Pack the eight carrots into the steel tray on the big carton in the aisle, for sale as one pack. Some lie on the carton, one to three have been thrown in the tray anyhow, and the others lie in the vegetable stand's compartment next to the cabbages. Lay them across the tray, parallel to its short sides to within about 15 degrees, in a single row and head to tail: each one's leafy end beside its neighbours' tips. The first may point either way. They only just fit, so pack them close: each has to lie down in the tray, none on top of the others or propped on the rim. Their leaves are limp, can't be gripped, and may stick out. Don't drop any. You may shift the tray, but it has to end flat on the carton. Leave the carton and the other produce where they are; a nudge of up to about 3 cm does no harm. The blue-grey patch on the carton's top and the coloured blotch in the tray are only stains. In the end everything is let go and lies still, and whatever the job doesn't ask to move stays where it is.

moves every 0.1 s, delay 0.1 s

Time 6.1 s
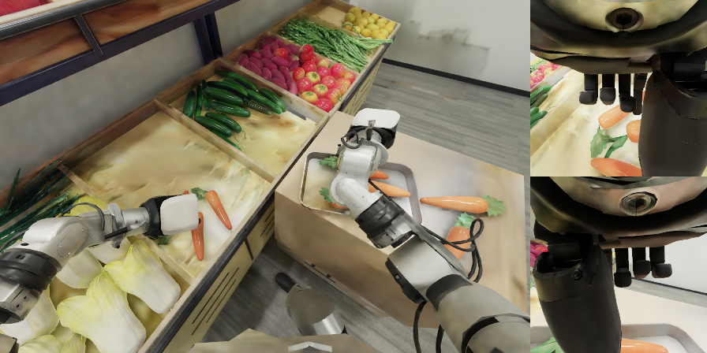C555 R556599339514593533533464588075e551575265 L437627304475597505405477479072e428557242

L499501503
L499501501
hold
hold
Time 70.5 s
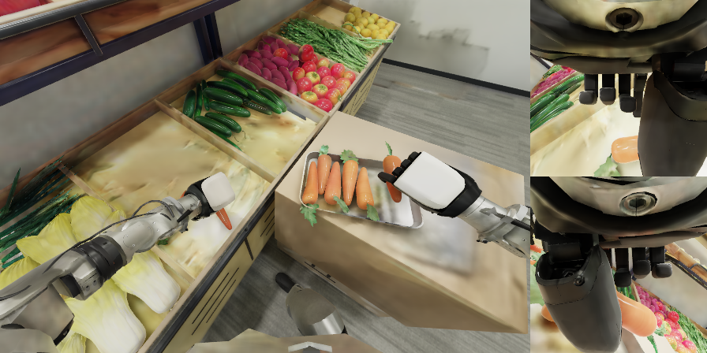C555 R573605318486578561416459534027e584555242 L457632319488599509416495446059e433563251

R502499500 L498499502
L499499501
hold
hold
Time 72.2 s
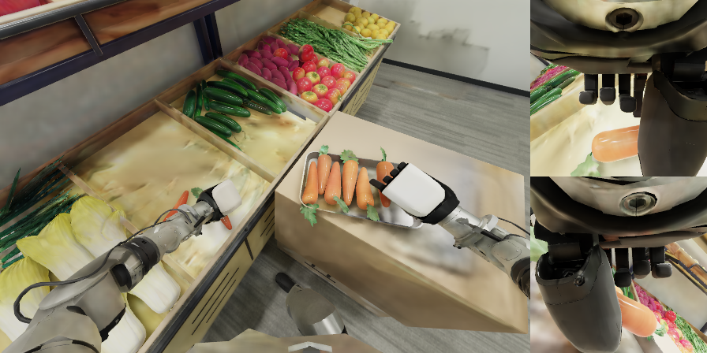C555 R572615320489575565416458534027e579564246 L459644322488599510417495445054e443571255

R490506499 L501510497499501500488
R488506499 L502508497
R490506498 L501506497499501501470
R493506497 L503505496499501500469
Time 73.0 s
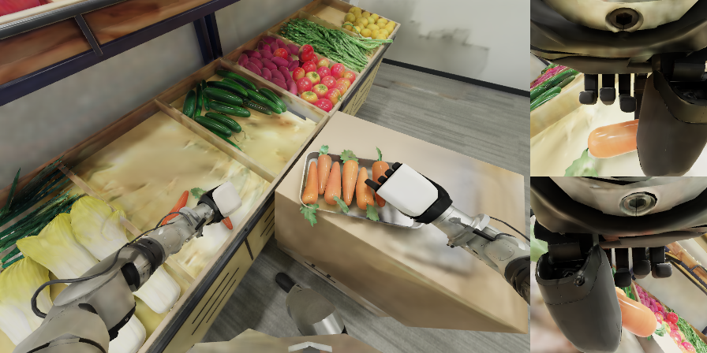C555 R570615321489575565415458533027e579564246 L459647322488599511417496444027e444572256

R499504496498499500514 L503474497
R502501496499499500522 L512457495496498495490
R505497496499499500517 L517449494492493490490
R504492496499500500510 L528453492486487483490
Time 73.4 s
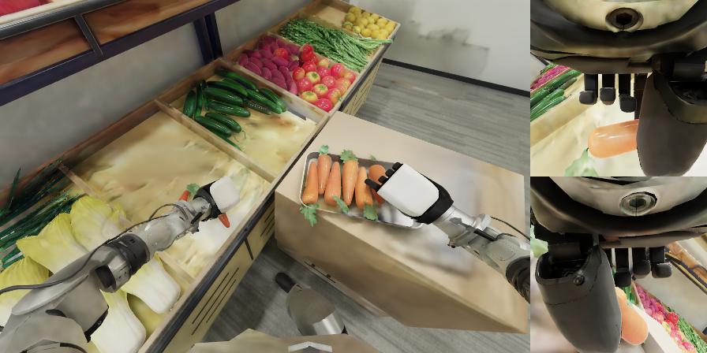C555 R570615320488575565415458533038e579564246 L458637321487599507418493443027e438567255

R501487497 L531463488480482480490
R495479498500499501500 L532467489477479478490
R491473498502499502500 L528467490477478478490
R476472487508496502500 L528468490477478477490
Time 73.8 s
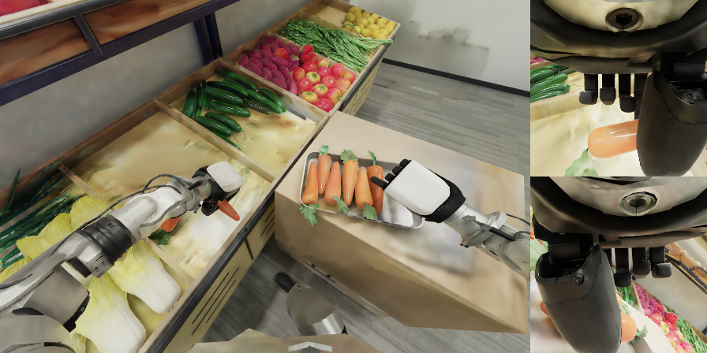C555 R572610319489576564414460533042e582560243 L466625317507598482431492428027e436562256

R458473477513493503500 L529468490477477477490
R447473471520491503508 L529469490477477477490
R441474469523491504508 L526469491477476478490
R439478466525490503512 L526471491476477478490
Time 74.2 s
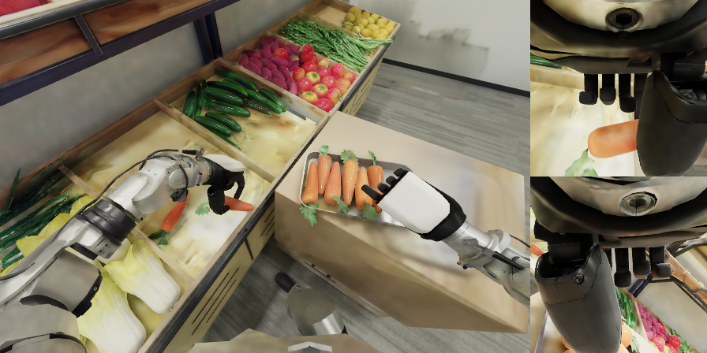C555 R559604309483567572414454521045e584556234 L475616312537585461450483415027e438561259

R436480463525489503510 L527470491476477478490
R437484461525488502513 L526471491477477478490
R437488457524488502510 L525472491477476479490
R436492454523487501507 L526472490477477479490
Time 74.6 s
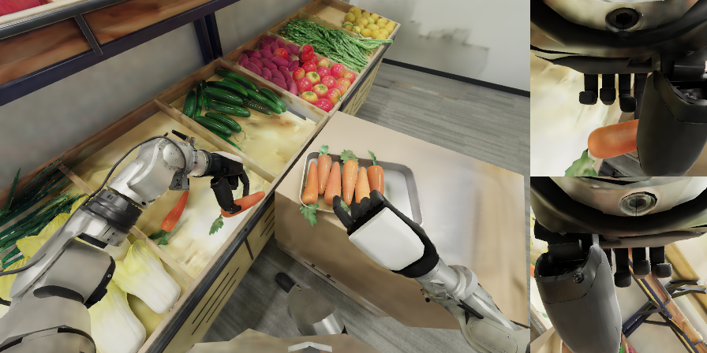C555 R539598298473543586415448499057e581564227 L483608308566559454470466411027e440562262

R435495452522487501505 L528471490477477478490e508508502
R441499455520488500500 L527472490477478478490e507510500
R445501457518489501500 L526474490477477479490
R458502465513490500500 L524476490476477479490
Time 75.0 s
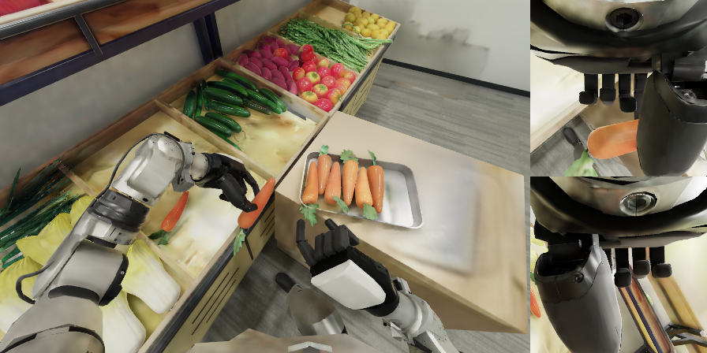C555 R519596286463519591417450476059e572575223 L492601305589529464483446417027e442565262

R467502471508491500500 L525476488476477479490
R479501480504493501500 L522479490478479481490
R484499485501495502500 L521480490480482482490
R489499488499497502500 L515485493486487487490
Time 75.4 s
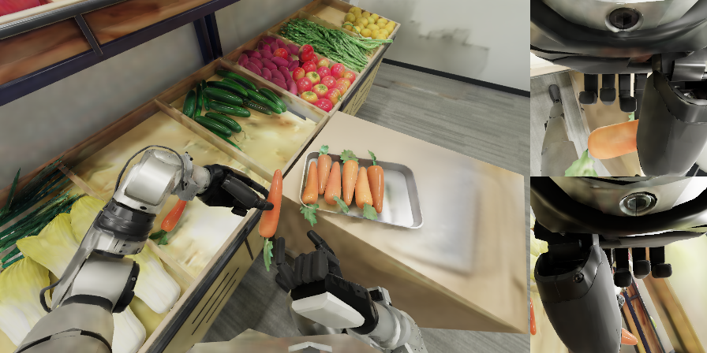C555 R512597280457509590418455465059e567580223 L500595301599500486490428432027e445569260

R491498490499497502500e502500509 L511488494490491490490
R490498490499497503500e502500509 L505493497495495495490
R491499490498497503500 L503495498498498497490
R494501493498499502500 L501497498
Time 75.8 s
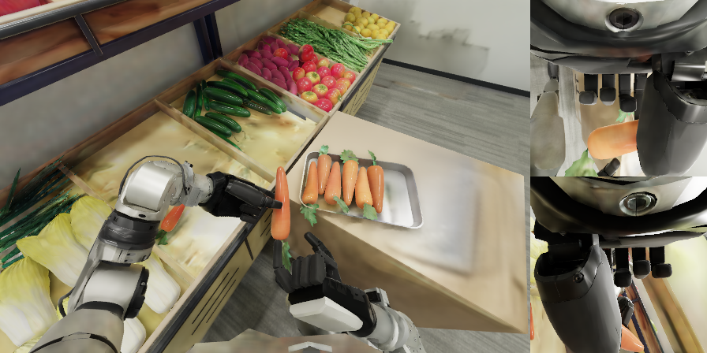C555 R510596279456509589418455464060e568580226 L503592299599490498490421439027e447572258

R496499496 L502498498
R497499497 L502498498
R498499498 L502498498
L501498498
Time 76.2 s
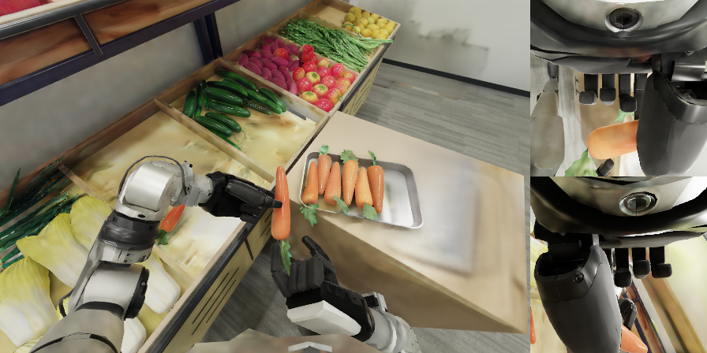C555 R509596277455509589419453464060e567580225 L503592299599489498490421439027e447572258

L501499498
hold
hold
hold
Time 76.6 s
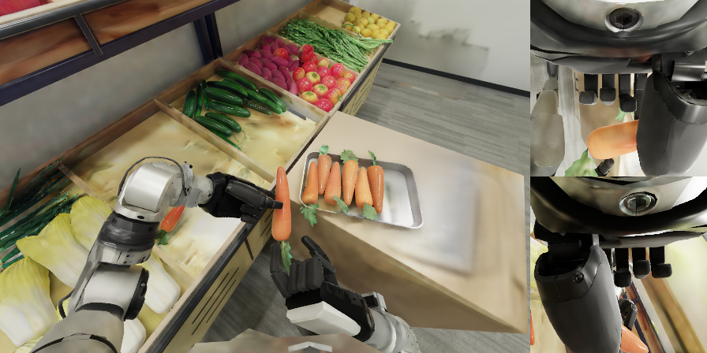C555 R509596277455509589419453464060e567580226 L503591299599489498489421439027e447573258

R498500509
R495500518502500500500
R491501524
R491503527
R493503524e493504523
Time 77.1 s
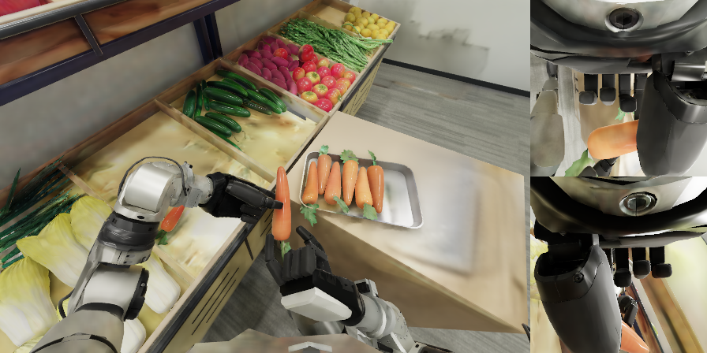C555 R506595283454506588420454461060e566582230 L503591299599489497489421439027e447573258

R494503520e494503522
R497503514
R499504509
R500502506500502501460
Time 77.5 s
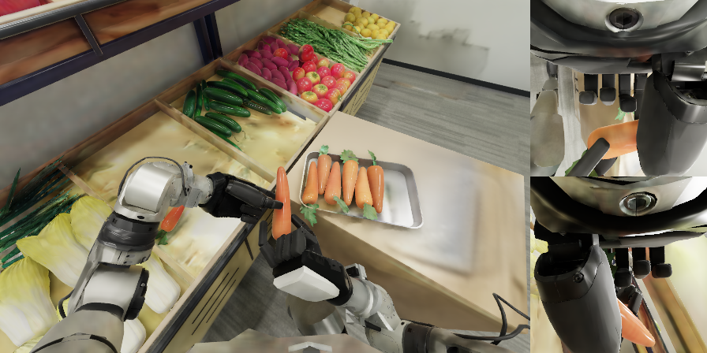C555 R504596289454507588420455462060e564583236 L503591299599489497489421439027e447573258

R501501505500502501460
R502500504500501501461
R501498502500500501473
R500499502500501501474
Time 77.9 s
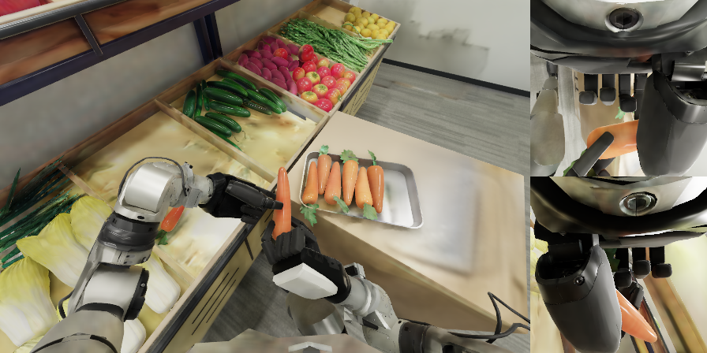C555 R504597290455507589419454463030e564583236 L503591298599488497489421440027e447573258

R500498502500501501474
R501499502e500499505
R500499502
hold
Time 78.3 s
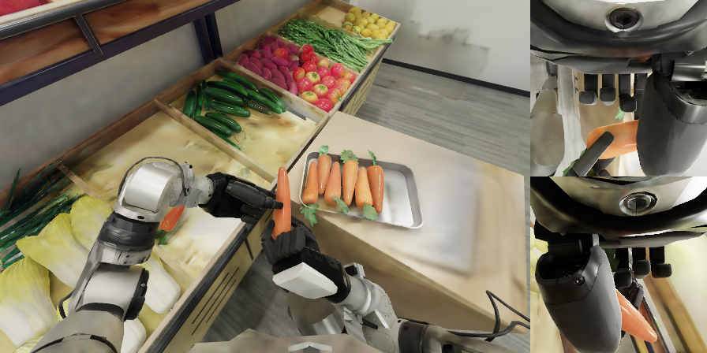C555 R504597290455507589419454463030e564583237 L503591299599488497489421439027e447573258

hold
hold
hold
hold
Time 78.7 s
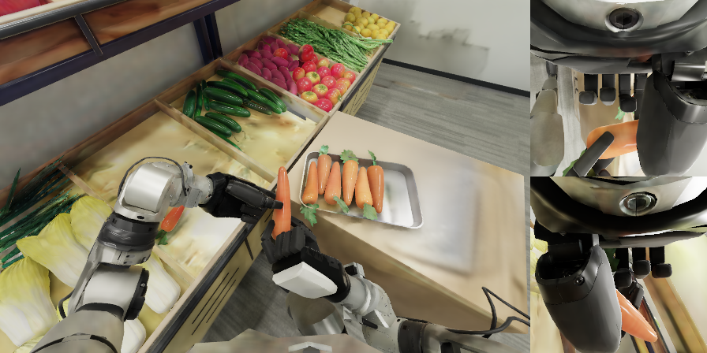C555 R504597290455507589419453463030e564583237 L503591299599488497489421439027e447573258

hold
hold
L500500501500500500537
L500500501500500500537
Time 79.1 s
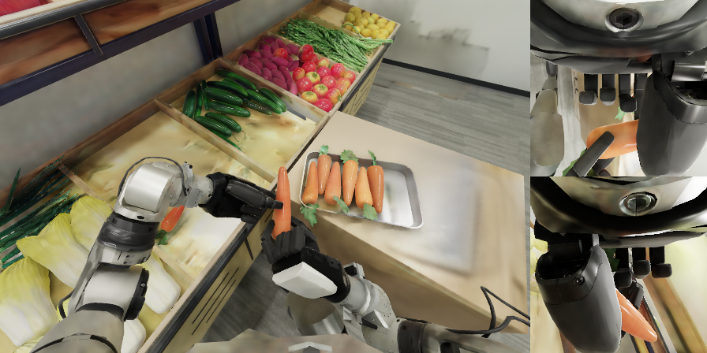C555 R504597290456507589419453464030e564583237 L503591299599488497489421439028e447573258

L500500500499500500525
L501499499500500500507
hold
hold
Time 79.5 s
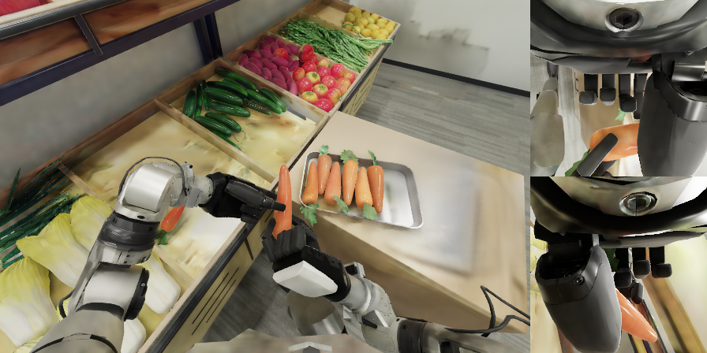C555 R504596290456507590419453464030e564583238 L503591299599489498490421439051e447573258

hold
R513499496498500499490 L487501501
R526498493496500498490 L474503501
R550497501488503496490 L456507503501498506500
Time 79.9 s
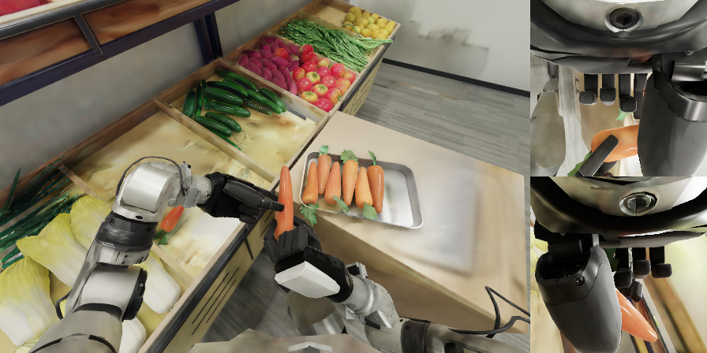C555 R507597290456509589419454464030e566580237 L501592299599489498490421439052e445572257

R563495512481506495490 L448510505502497511500
R572496520475508493490 L447514507504495520505
R573498524473510493490 L449518510506493528505
R572502526471511494490 L452522510507492532510
